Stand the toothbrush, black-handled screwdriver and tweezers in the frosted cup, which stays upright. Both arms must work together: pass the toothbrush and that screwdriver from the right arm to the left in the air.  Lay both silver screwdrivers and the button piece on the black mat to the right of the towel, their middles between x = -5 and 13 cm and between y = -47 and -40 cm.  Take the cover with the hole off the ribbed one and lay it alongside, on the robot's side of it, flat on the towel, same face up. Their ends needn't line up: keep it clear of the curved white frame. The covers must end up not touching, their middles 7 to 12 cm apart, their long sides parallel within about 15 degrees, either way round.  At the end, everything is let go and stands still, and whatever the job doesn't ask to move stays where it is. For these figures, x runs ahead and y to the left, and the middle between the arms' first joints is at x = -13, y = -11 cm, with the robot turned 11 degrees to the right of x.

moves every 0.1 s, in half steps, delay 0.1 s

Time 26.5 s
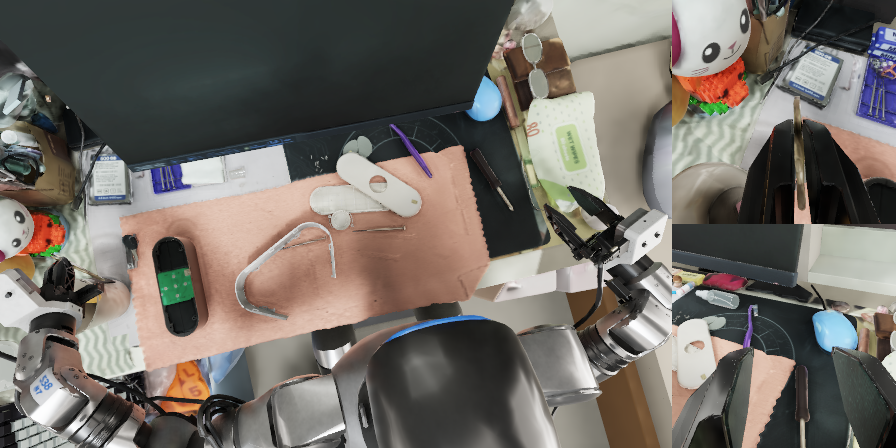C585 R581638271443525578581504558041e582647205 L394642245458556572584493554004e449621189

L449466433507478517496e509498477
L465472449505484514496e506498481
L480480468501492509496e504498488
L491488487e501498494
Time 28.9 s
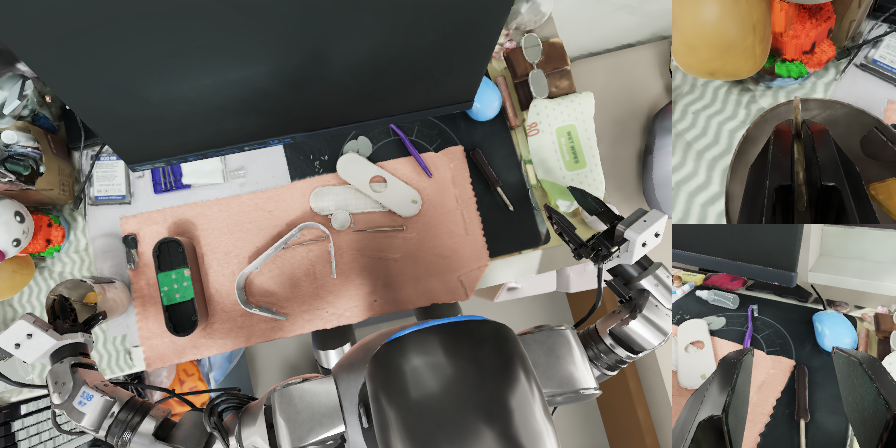C585 R581638271443525578581504558041e582647205 L385662234446550568578498563004e453631187

L500504500
hold
hold
hold
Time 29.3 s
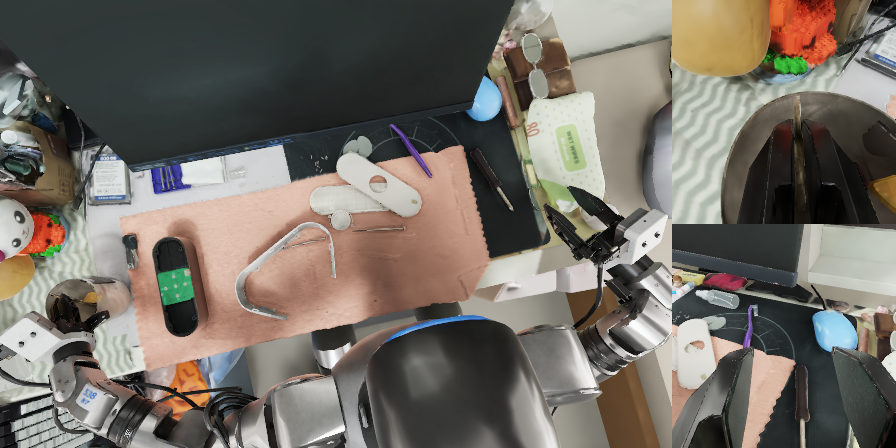C585 R581638271443525578581504558041e582647205 L385662234446550568577499563004e453632188

L501500502500500500514
L501500502500500500511
L501500502500502500507
hold
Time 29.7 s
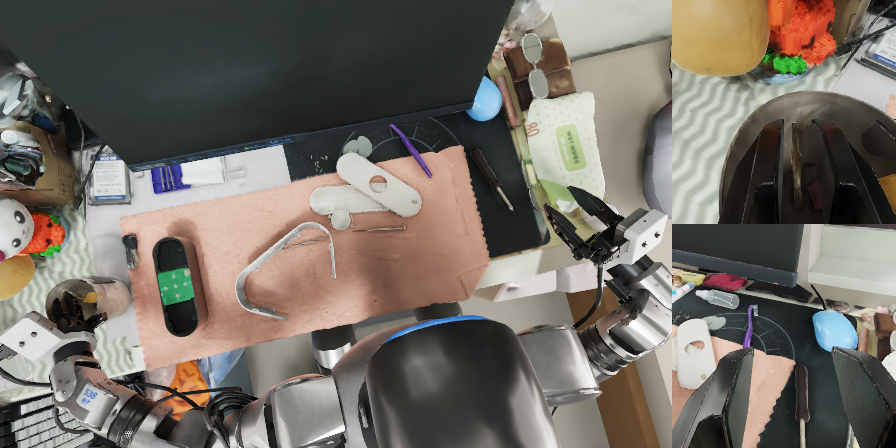C585 R581638271443525578581504558041e582647205 L385662234446550568578498563015e453631187

L500486500
L498472501
L515446504503506498500
L530430508508510494500
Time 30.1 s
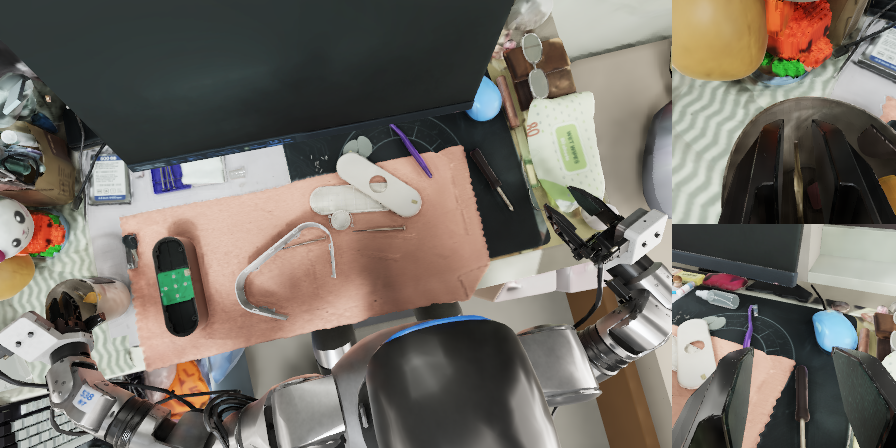C585 R581638271443525578581504558041e582647205 L386660234447550568578499562015e453630187

L560418517518522488500
L583414525525530483500
L581426522523528484500
L566440518520522486500
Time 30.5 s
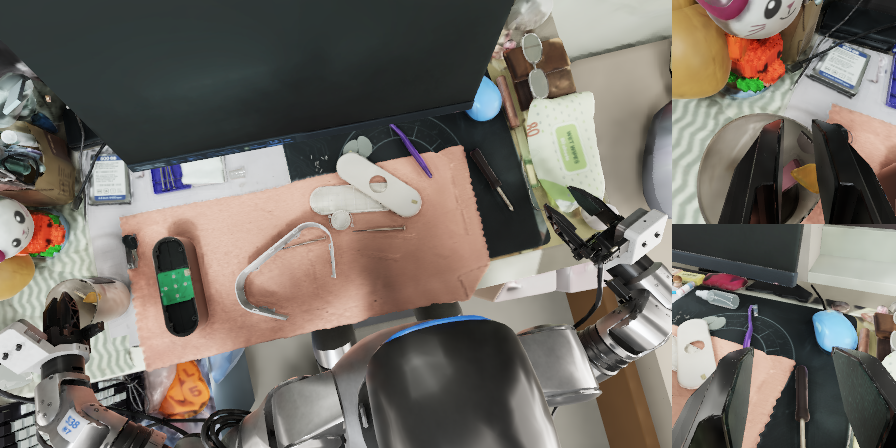C585 R581638271443525578581504558041e582647205 L398646236461547579586487550015e454626180

L537462511512512492500
L515482504507506495500
L504494499
L501496497
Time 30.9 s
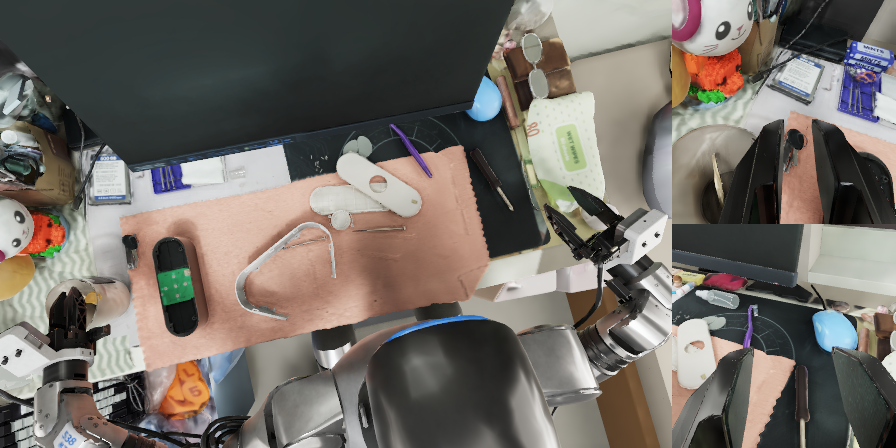C585 R581638271443525578581504558041e582647205 L402642238468545583588482544015e455625178

L498496497
L498496497
L499496498
hold
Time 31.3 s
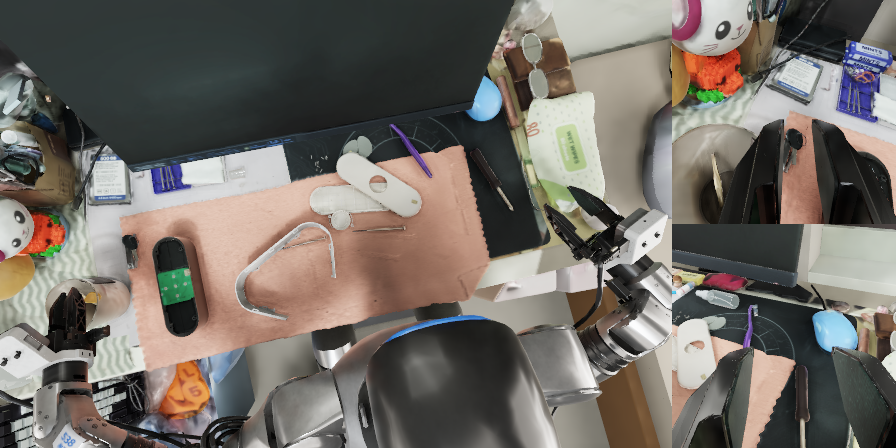C585 R581638271443525578581504558041e582647205 L402642238468545583588481544015e455625178

hold
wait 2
R499502503e501500502
R496510515496500501500e505500507
R490520528489500502500e512498514
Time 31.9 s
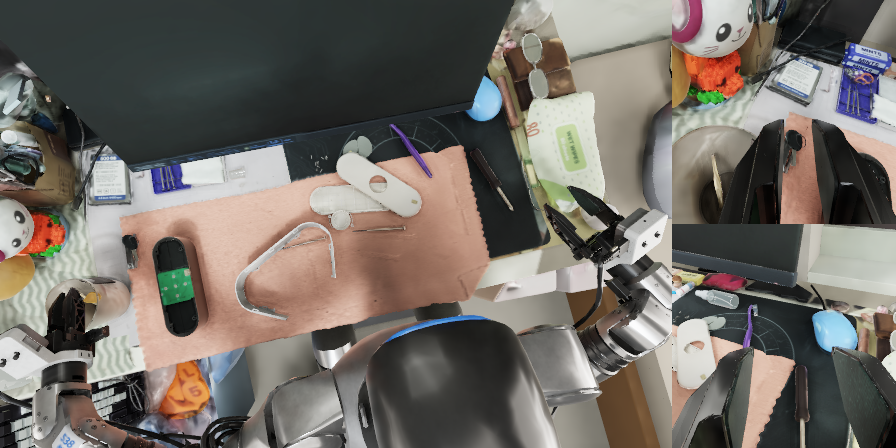C585 R580639272443525578581504558041e583646206 L402642238468544584588481544015e455625178

R487536541482500502500e518496522
R482550549477500501500e520494525
R476566553472500498500e523492530
R474580550467502491500e523490533
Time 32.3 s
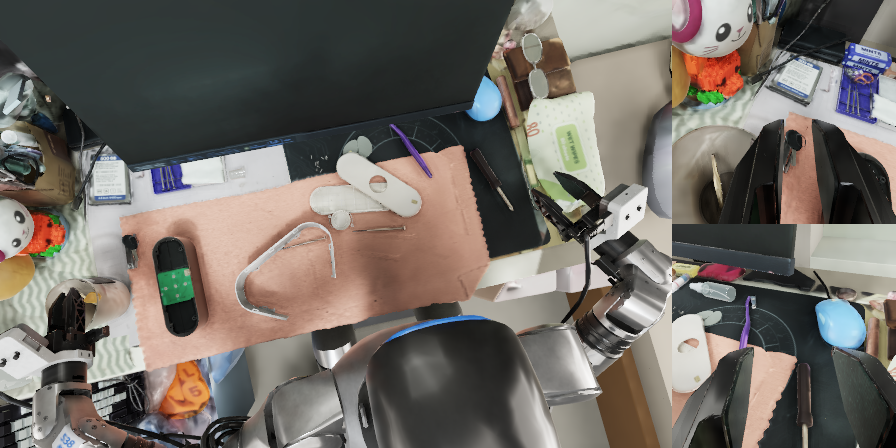C585 R578646280443534574581511557041e586645210 L402642238468544584588481544015e455625178

R473592543464502483500e524490535
R477598533461502476500e522488536
R483600521462502470500e522486536
R492598510465502466500e517488532
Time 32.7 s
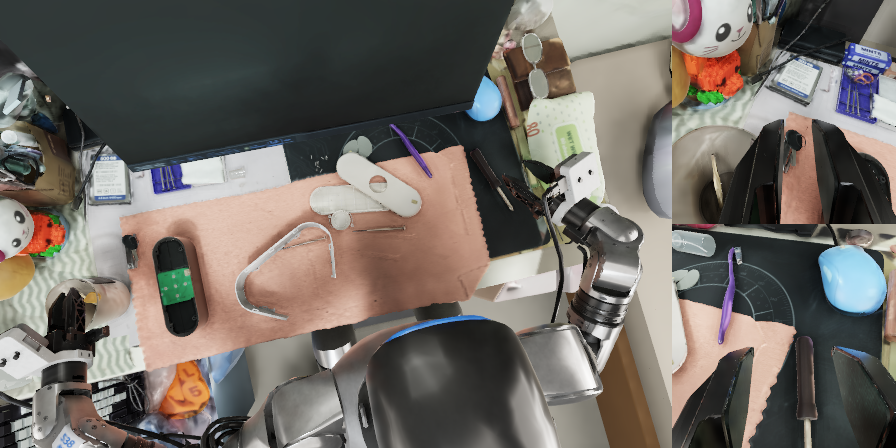C585 R573662287450557565583512554041e590643216 L402642238468544584588481544015e455625178

R503590501468502464500e515488529
R509574496475500467500e511490524
R513556494482500471500e510490518
R509534496491500480500e505494511
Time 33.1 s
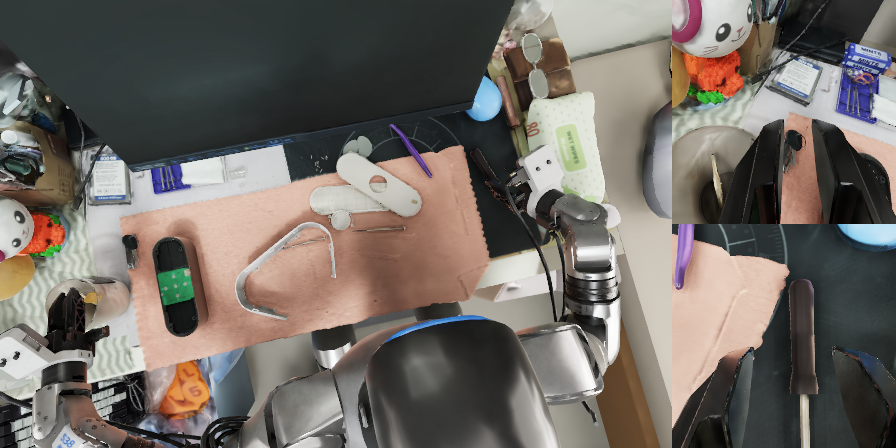C585 R574675286461575554585506552041e592641220 L402642238468544584588481544015e455625178

R506514501496500488500e503498508
R503502505
R505496507
R505496507
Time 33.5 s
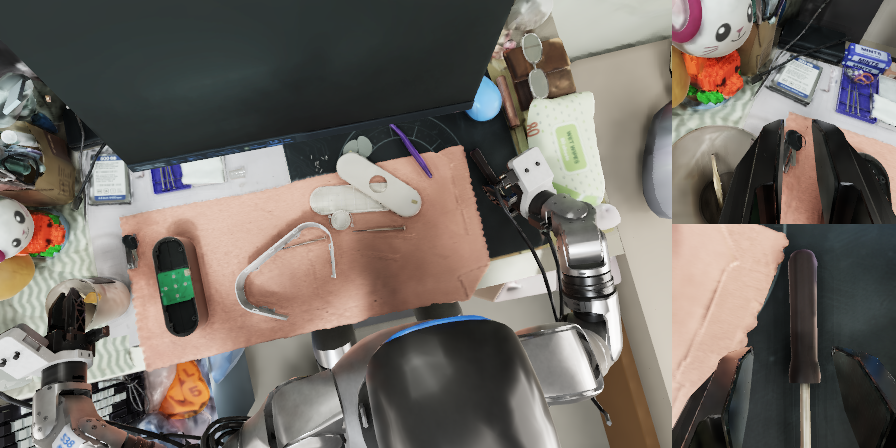C585 R574678285466579551585503553041e593641221 L402642238468544584588481544015e455625178

R505494507
R505494507
R503496505
R502496503
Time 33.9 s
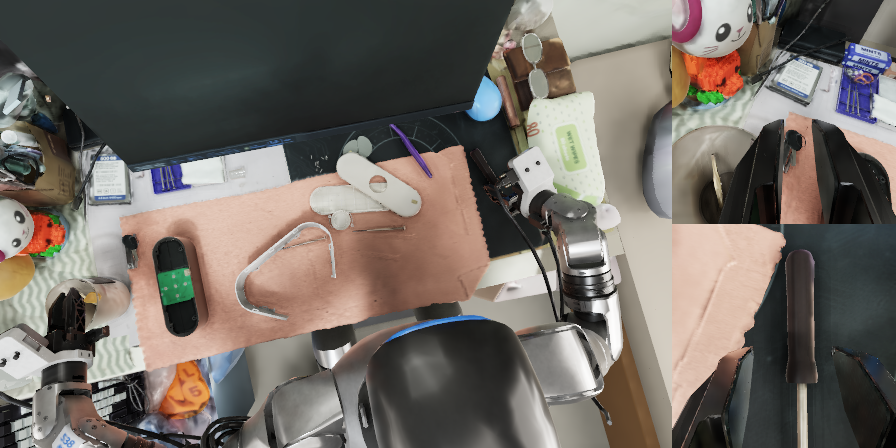C585 R575678286467579551585502553041e593641221 L402642238468544584588481544015e455625178

R502496503
R501496502
hold
hold
hold
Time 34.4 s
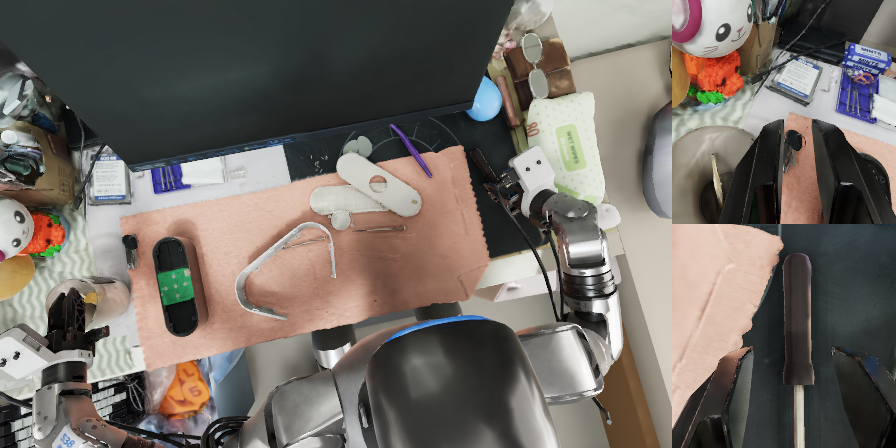C585 R575678286467579552585501553041e593641221 L402642238468544584588481544015e455625178

hold
R501516504e496504501
R502544511e489510502
R501558509e488512504
R499542503e491508501
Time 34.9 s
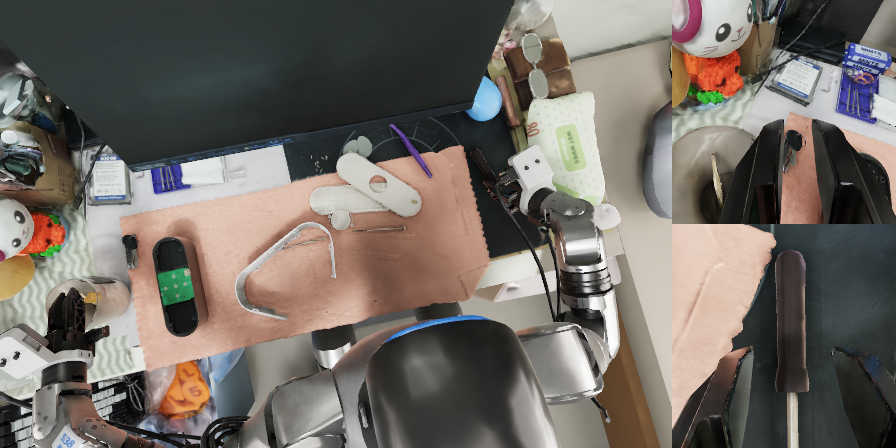C585 R575683288468579552586501552041e592642221 L402642238468544584588481544015e455625178

R497520499
R496506498
R495504496
R495504496
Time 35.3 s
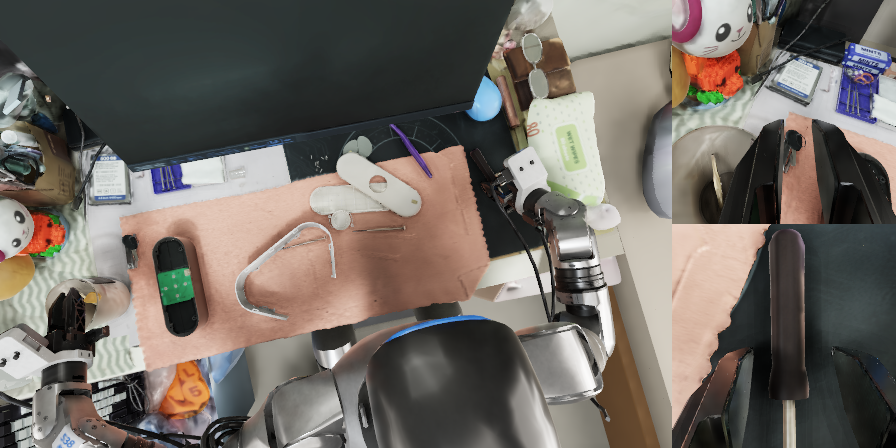C585 R576685288468579552586500552041e591642221 L402642238468544584588481544015e455625178

R495504496
R496504498
hold
hold
hold
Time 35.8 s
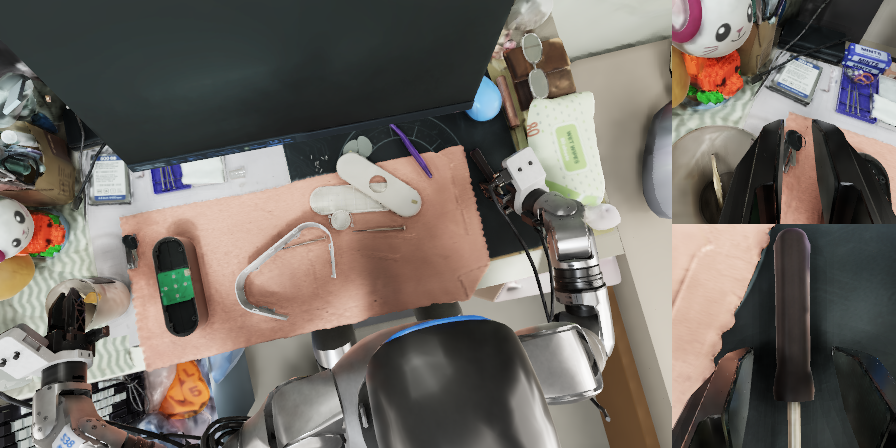C585 R575685288467579552585501552041e591642221 L402642238468544584588481544015e455625178

hold
R502500499498500501460 L500500500500500500531
R502500499498500501460 L500500500500500500531
R500500500498500501476 L499500498500500500518
R502500499500500500482
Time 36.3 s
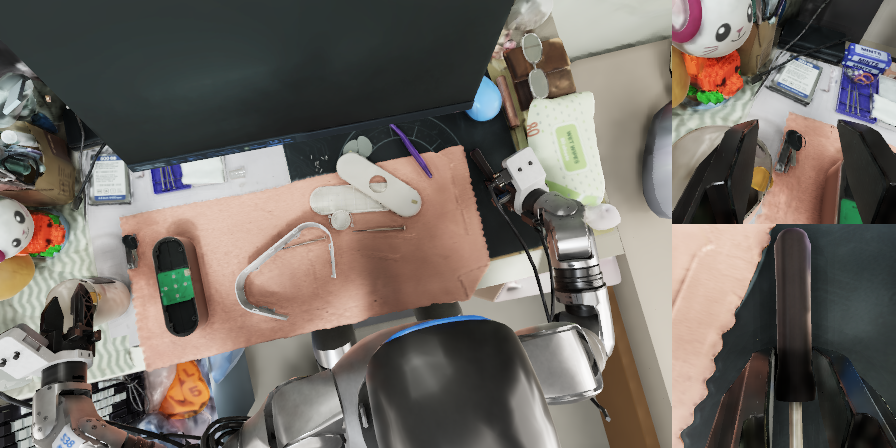C585 R575685288467579552585501553019e591642221 L402642238468544584588481544044e455625178

R502500499500500500482
R502500499500500500482
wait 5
R500490500
R500480500
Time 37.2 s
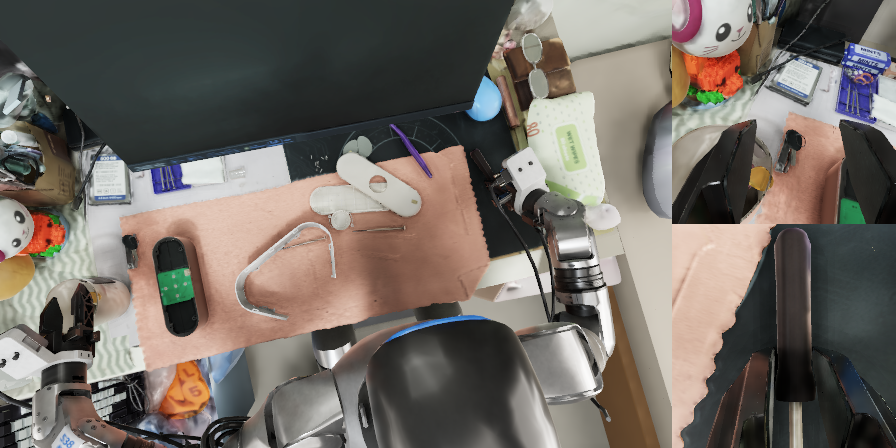C585 R575685287467579552585501553019e592642221 L402642238468544584588481544045e455625178

R498472501
R496466505
R496476505
R495486503
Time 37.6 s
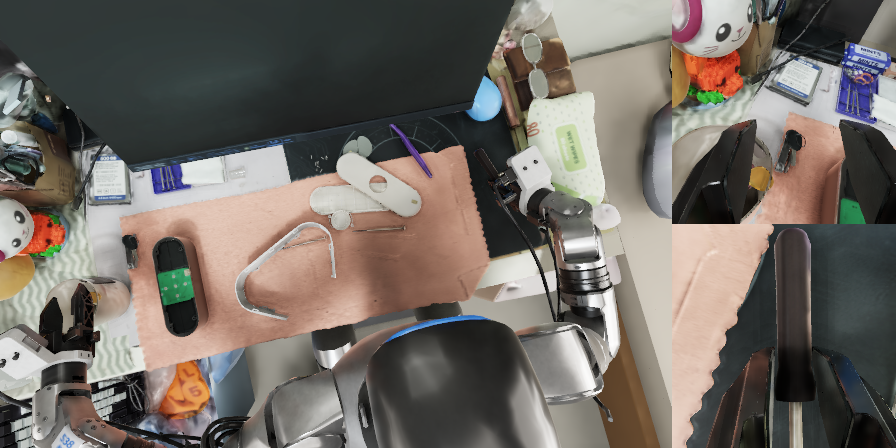C585 R576682287468580551585501552019e592641222 L402642238468544584588481544045e455625178

R495492503
R496492505
R496494505
R496494505
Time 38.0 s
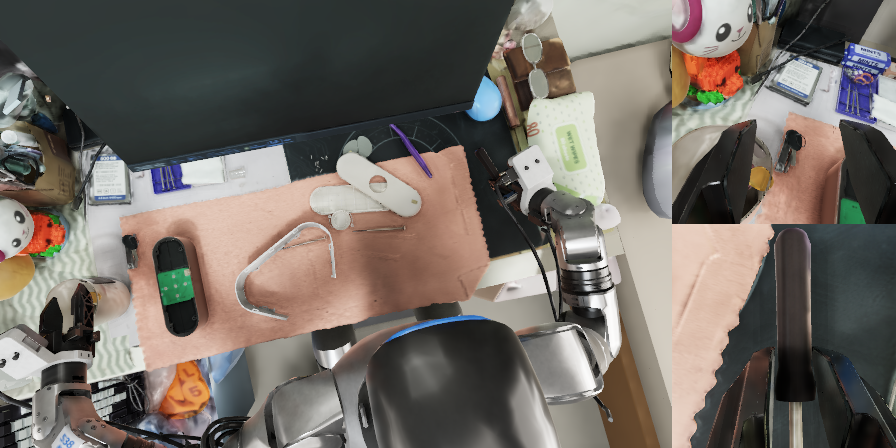C585 R576681287467579551585501552019e593641222 L402642238468544584588481544045e455625178

R496494505
R496496505
R498496504
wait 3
R471492508503494508490e495506506
R398470517511476526490e481516522
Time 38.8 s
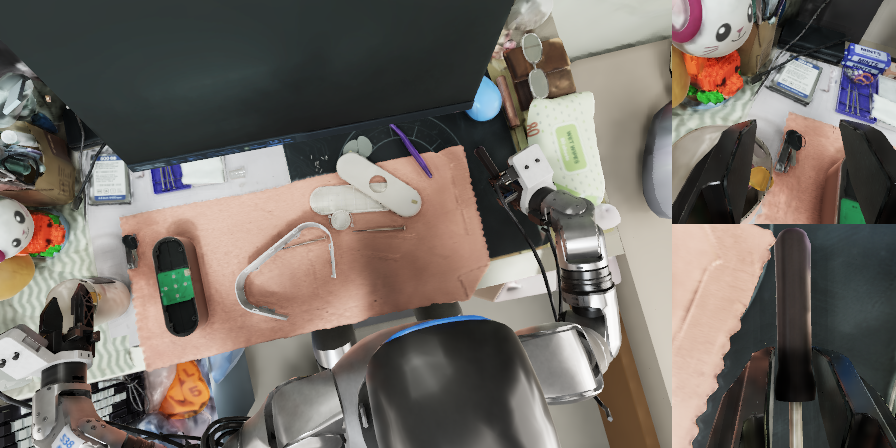C585 R575680288466578552585501553019e591642224 L402642238468544584588481544045e455625178

R301434518520450550490e465528544
R224388494528424568490e448532562
R302416481518442548490e463520542
R299390442521432551490e457516547
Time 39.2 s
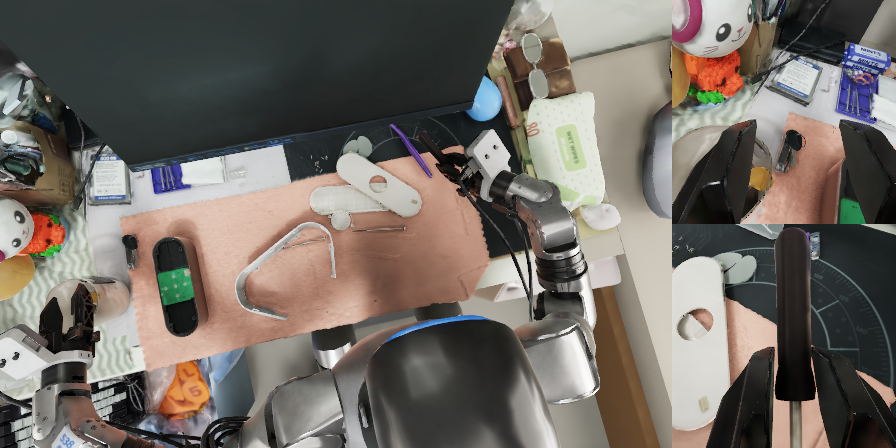C585 R538663291427552545559514579019e585646232 L402642238468544584588481544045e455625178

R283354400525414558490e442514560
R332380412520430547490e452510547
R369392384517430539490e455504541
R394398374517432535490e456500538
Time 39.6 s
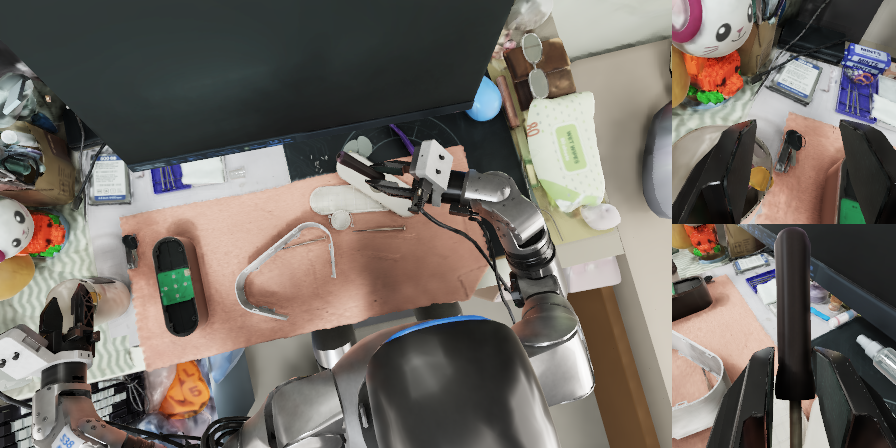C585 R509643278404525516520513597019e577647240 L402642238468544584588481544045e455625178

R410404380517438532490e457498537
R458458429506466515490e480500516
R483490468499486506490
R493498486498494501490
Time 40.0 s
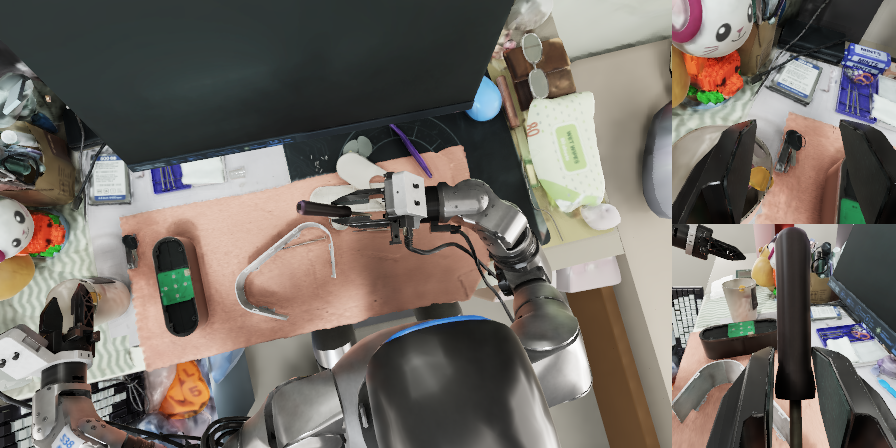C585 R499630264401511493494506600019e573647244 L402642238468544584588481544045e455625178

R493498490
R493498490
R494500492
R495502493
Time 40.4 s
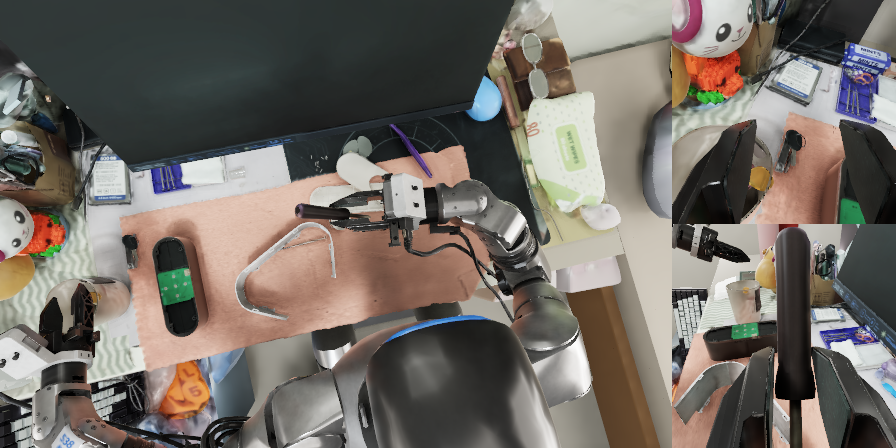C585 R498630264401511492492506600019e572647245 L402642238468544584588481544045e455625178

R497500495
hold
hold
hold
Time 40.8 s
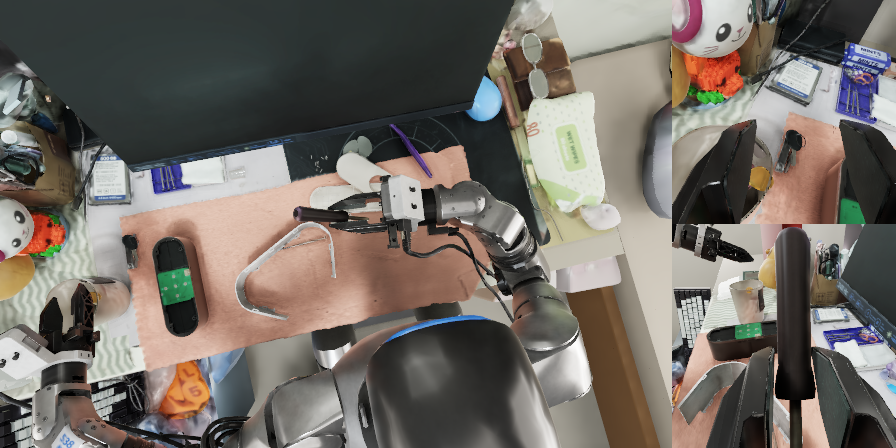C585 R498630263401511491492506599019e572647245 L402642238468544584588481544045e456626178

hold
L511506505502502499500e502506499
L537518518508510490500e509520499
L576532540515524480500e517540500
L621540562526538467500e525558505
L663534582534552462500e537572511
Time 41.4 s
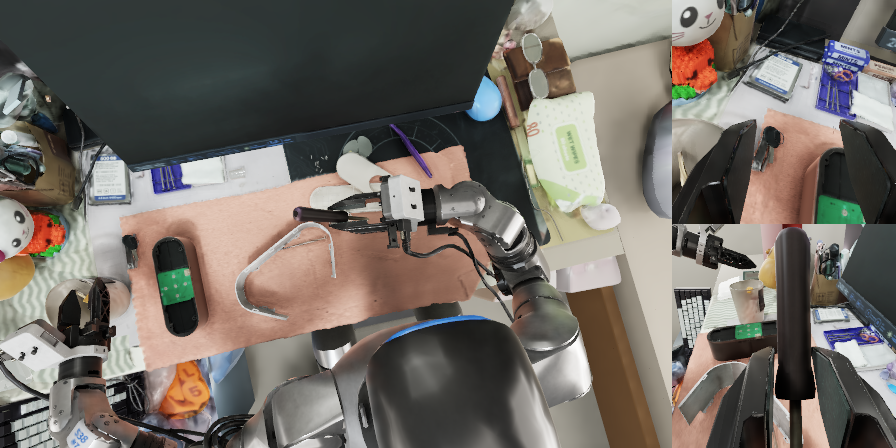C585 R498630263401511491492506599019e572647245 L410645241477541588589472536045e458630178

L700516593544562458500e544582521
L727484594553572456500e552584532
L743450581559578459500e555578545
L742418559563580464500e556570554
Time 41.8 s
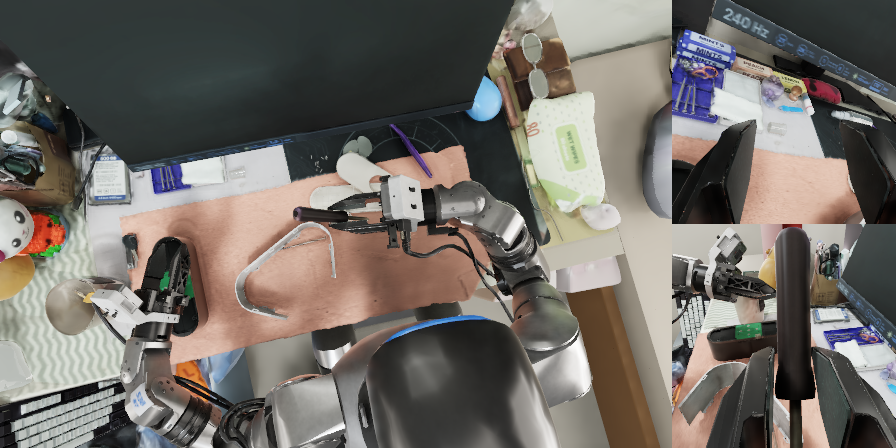C585 R498630263401511491491506599019e572647245 L448645259523507597581444485045e467646184

L726400529562578470500e556558556
L696396503556570476500e549544554
L652412485548558482500e539530543
L604438482534540489500e528518530
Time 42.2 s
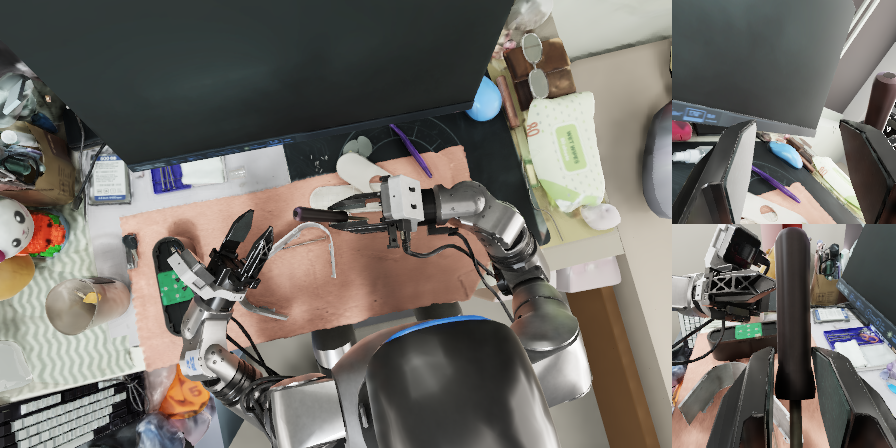C585 R498630263401511491491506599019e572647245 L481628263555470578558447438045e476655191

L557468487517524493500e513508515
L532484493508514497500
L522492497503510498500
L519492496503510498500
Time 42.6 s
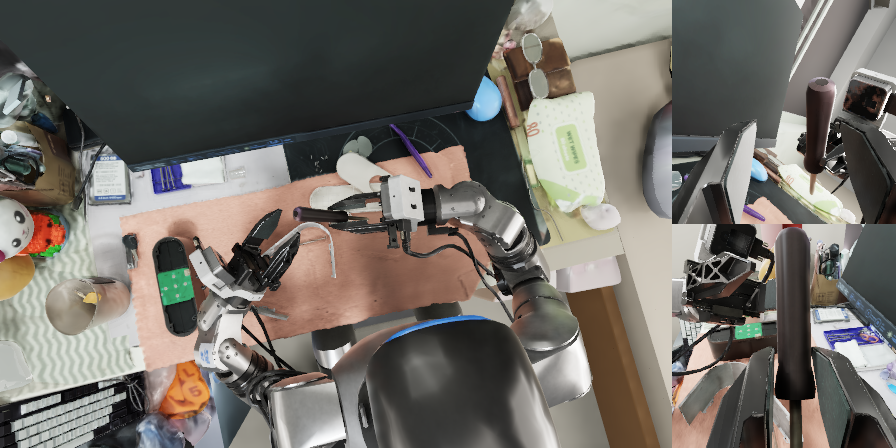C585 R498630263401511491491506599019e572647245 L486625262559464572553450432045e478656194

L519492496503510498500
L518492498502510496500
L513494498503506498500
L509496499
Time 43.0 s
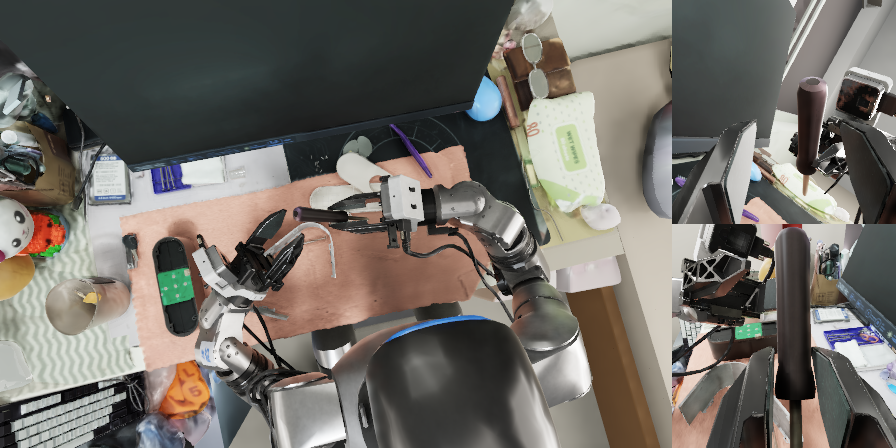C585 R498630263401511491491506599019e572647245 L487624261561463570551450430045e478656194

L504498499
hold
hold
hold
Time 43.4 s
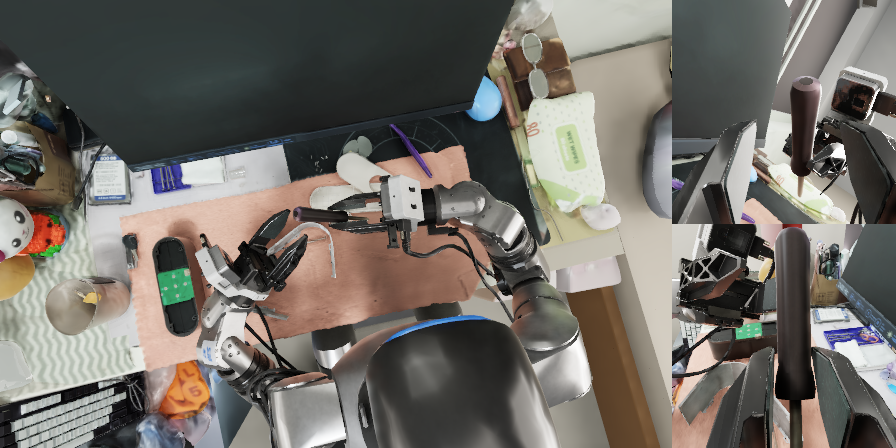C585 R498630263401511491491506599019e572647245 L488623261562463569550451429045e478656195

L506496508e501502509
L522486521e504506524
L538478530e506508537
L538478523e507508534
L524488510e504504517
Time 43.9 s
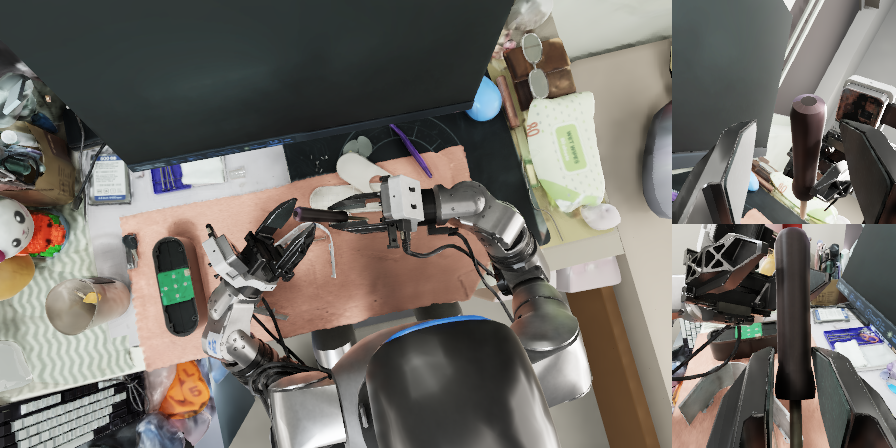C585 R498630263401511491491506599019e572647245 L493620266561462569551452429045e479657199

L511498502
L504502499
hold
hold
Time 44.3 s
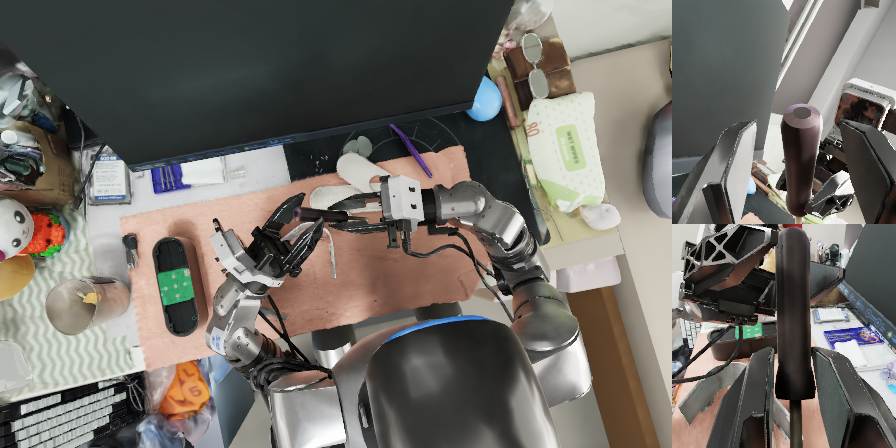C585 R498630263401511491491506599019e572647245 L494620266562463569551451429045e479658200

hold
L502500499499502498460
L502502499499502498460
L500500500499502498469
L500500500500500500482
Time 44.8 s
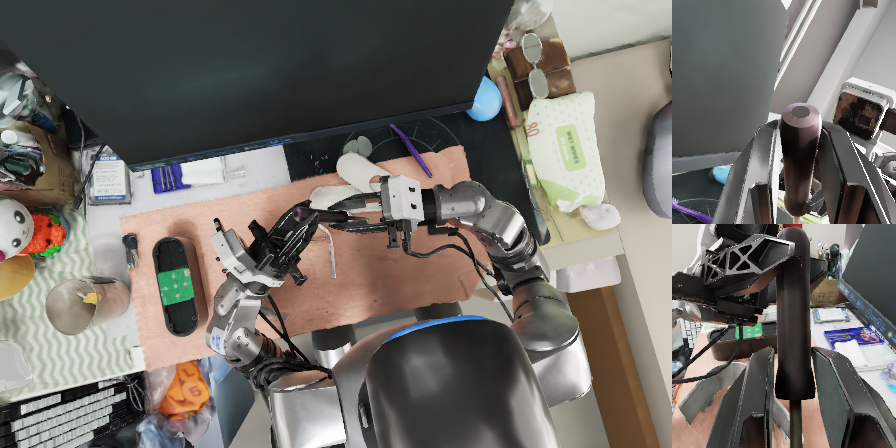C585 R498630263401511491491506599019e572647245 L494620266562462569550451429018e479658200

L500500500500500500482
L500500500500500500482
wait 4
R500500500501500502518
R500500500501500502518
R501500502500500500514
